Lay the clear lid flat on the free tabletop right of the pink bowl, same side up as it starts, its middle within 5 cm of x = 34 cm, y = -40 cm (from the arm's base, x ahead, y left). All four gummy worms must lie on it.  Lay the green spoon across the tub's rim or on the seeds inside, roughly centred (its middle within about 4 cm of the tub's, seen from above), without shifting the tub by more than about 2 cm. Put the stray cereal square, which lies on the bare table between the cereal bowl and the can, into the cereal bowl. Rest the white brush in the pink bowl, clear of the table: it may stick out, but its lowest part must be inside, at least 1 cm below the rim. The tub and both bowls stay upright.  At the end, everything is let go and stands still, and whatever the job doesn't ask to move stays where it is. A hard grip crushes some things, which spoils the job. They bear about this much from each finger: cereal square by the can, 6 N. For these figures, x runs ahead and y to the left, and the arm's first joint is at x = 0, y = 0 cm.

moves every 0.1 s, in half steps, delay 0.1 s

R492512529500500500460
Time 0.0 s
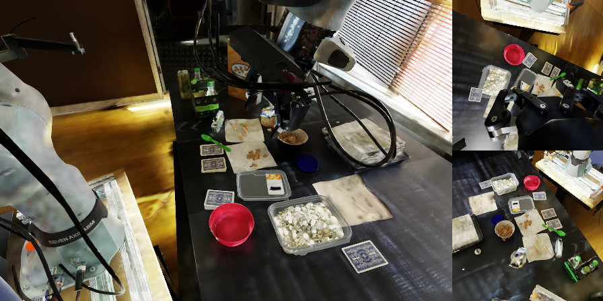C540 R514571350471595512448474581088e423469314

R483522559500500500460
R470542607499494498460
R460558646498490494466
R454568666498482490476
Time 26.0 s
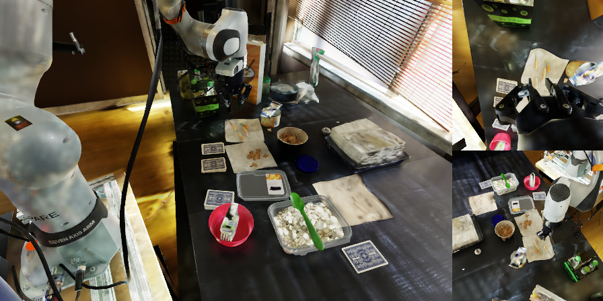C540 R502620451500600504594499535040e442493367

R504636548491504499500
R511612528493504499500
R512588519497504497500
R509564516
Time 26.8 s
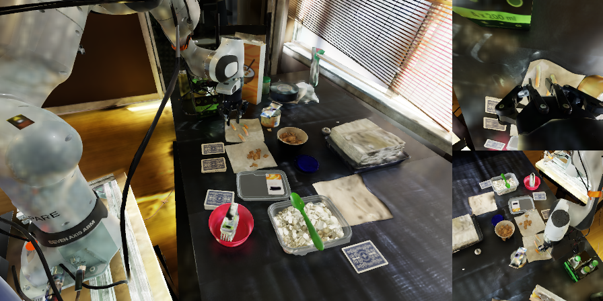C540 R503639456500600500593500536040e445506377

R500528511
R500526511
R499526509
R499524509
R499524509
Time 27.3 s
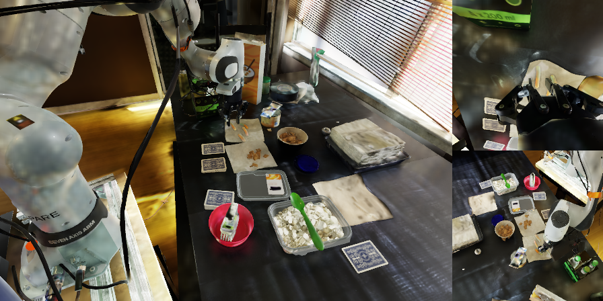C540 R503640456500600500593500536040e446507377

R499522509
R499516507
R500508506
hold
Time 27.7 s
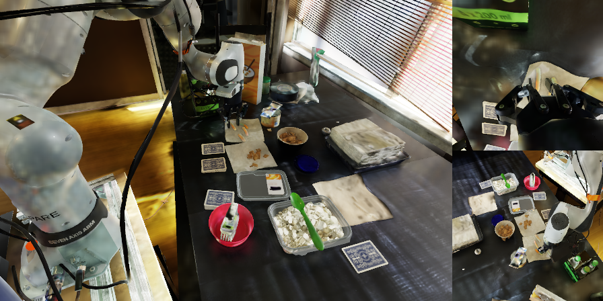C540 R503643457500600500594500534040e446509379

hold
R499496498
R498496496
R498498494
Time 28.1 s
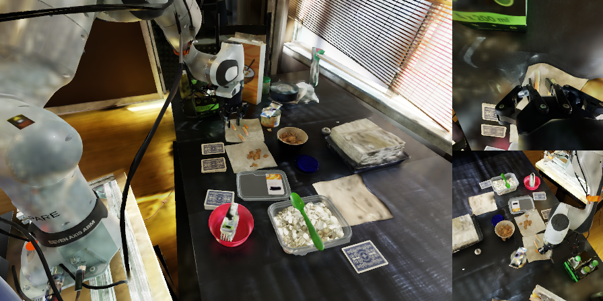C540 R503643458500600500594500534040e446510379

R498498494
R498498494
R498498494
R498498494
R498498494
R498498494498500501466
R498498494498500501466
R498498494498500501470
R498498494498500501480
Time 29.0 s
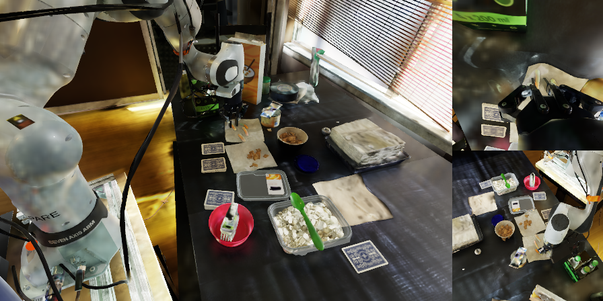C540 R503643458500600500594500534021e446510379

R498498494498500501491
R498498494
R498498496
R498496496
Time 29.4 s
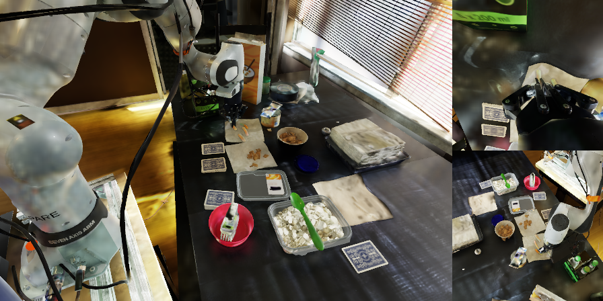C540 R503643458500600500594500534007e446510379

R501496497
R501496497
hold
hold
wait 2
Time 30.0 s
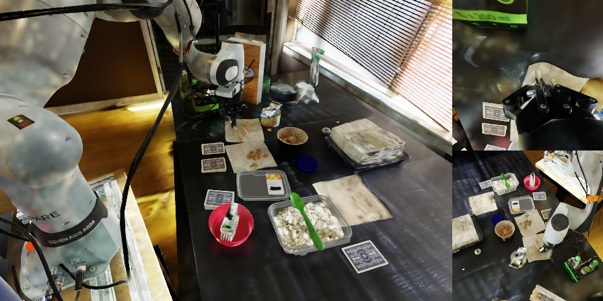C540 R503643457500600500594500534007e446509379

R500472489
R502444478
R508436425500502500500
R513436374500506500500
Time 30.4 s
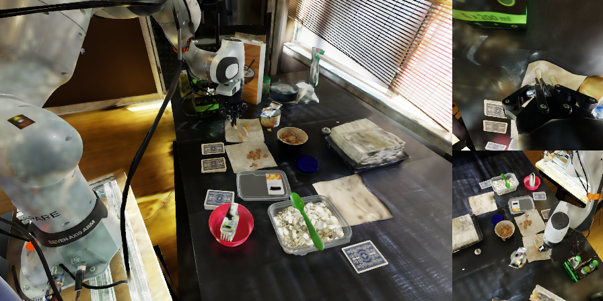C540 R504640456500600500594500533007e445507377

R516456329501512502500
R517474309503518501500
R517488305506524500500
R514494308508528499500
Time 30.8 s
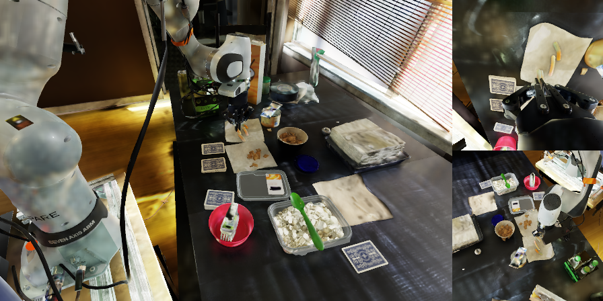C540 R508633428500600496597501523007e444494366

R512494313508528499500
R514492319510528498500
R519490324510526498500
R521488325509522496500
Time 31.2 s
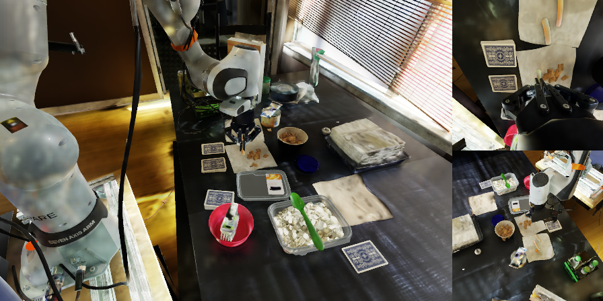C540 R510634398498600496600502506007e444486356

R524494341509514496500
R524498358508506494500
R523510398508500494500
R521520429508498494500
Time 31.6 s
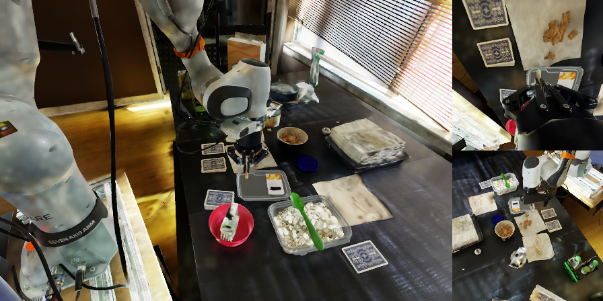C540 R512635375497600497600503499007e445482348

R521526468508496493500
R521530494506496493500
R523530508506496493500
R525530514504496494500
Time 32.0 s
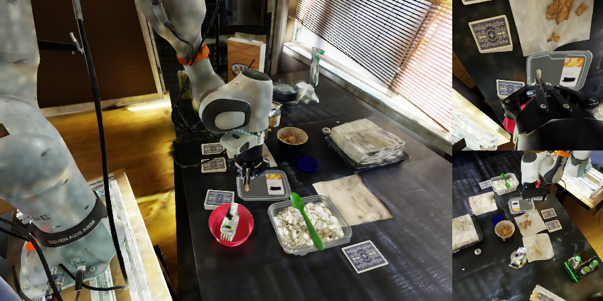C540 R511638367497600498600503498007e447482345

R529524512504496494500
R531518511503496492500
R532512510503496492500
R533510512504496494500
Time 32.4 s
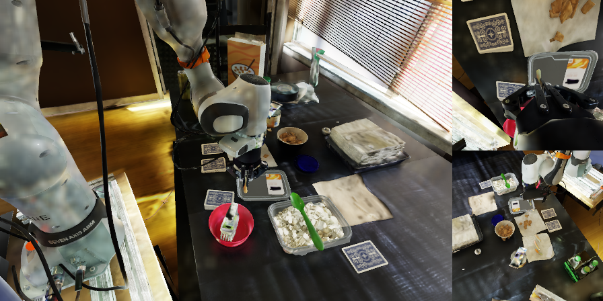C540 R511640367497600498600503499007e448483346

R531510511504496494500
R531510511504496494500
R530510509502498495500
R523508508
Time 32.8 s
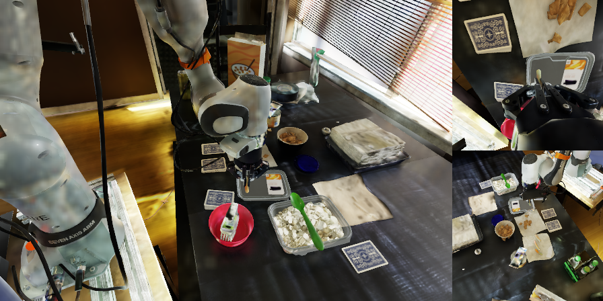C540 R513641368499600500600501500007e449483346

R516506507
R507504506
hold
hold
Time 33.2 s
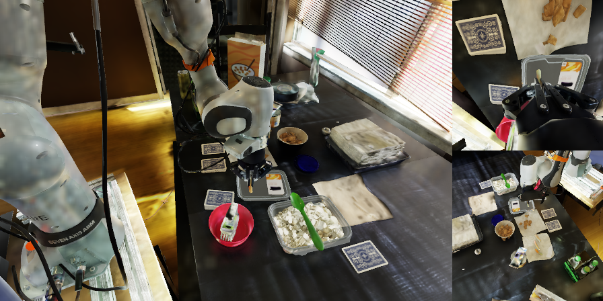C540 R515642369500600500600500500007e451485348

R497496499
R497496499
R497496499
R497496499
R497496499
R497496499
R497496499
R497496499
R497496499500500500517
R497494499500500500517
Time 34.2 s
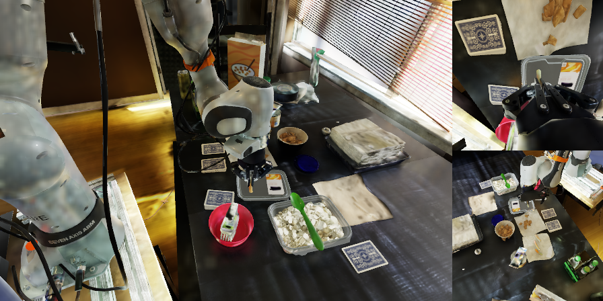C540 R515642369500600500600500500011e451485348

R498472505500500500514
R496450512
R497440562500498500500
R490440608499496503500
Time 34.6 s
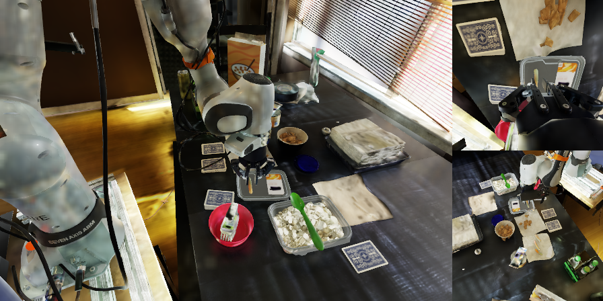C540 R516639370501600500600499500025e449484348

R489458652499488503516
R493476674497482503516
R500496679494476502512
R508510678493474503500
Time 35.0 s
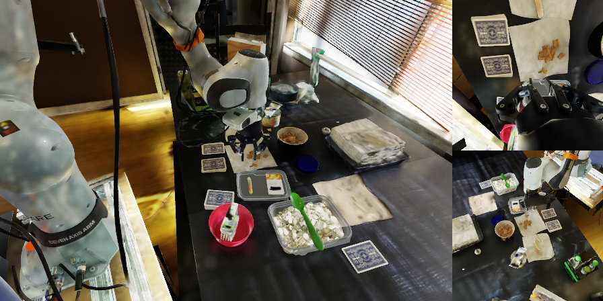C540 R514630396501600504600499509041e444483351

R515522678490474502500
R517528679490474502500
R518536676490478502500
R519540672489484500500
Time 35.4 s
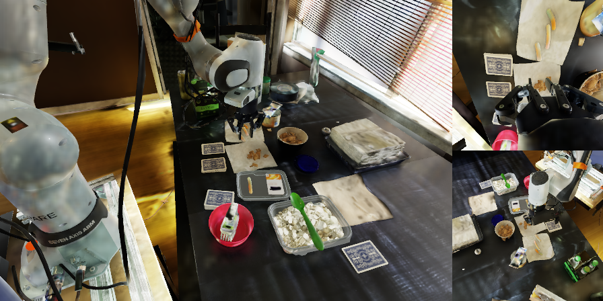C540 R514629420500600505598499521041e444488360

R520552643489490500500
R518560618489496500500
R517568577489500500500
R515572546489502500500
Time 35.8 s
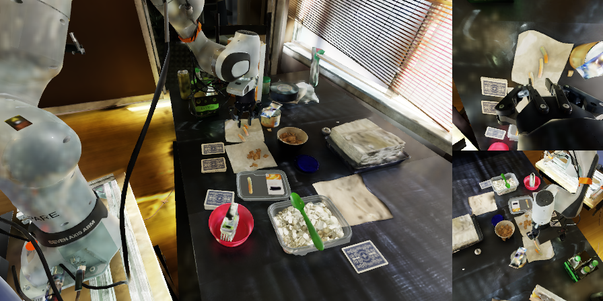C540 R514632441500600504596499527041e446498370

R514566523489502500500
R508558510492502501500
R504546505492502501500
R503536503494502500500
